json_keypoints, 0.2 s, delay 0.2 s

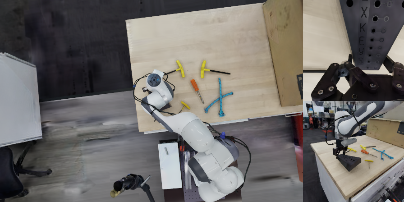R 590 313 45, 3 0 -100, -25 97 -1, 72. Camera 416 339 1271, 7 -1 -100, -9 -100 0
{"arm": {"points": [586.6, 312.6, 165.0, 601.8, 268.1, 45.4, 578.9, 357.3, 44.8]}}

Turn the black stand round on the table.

{"arm": {"points": [601.6, 315.8, 142.9, 602.0, 289.9, 22.9, 601.6, 341.5, 22.8]}}
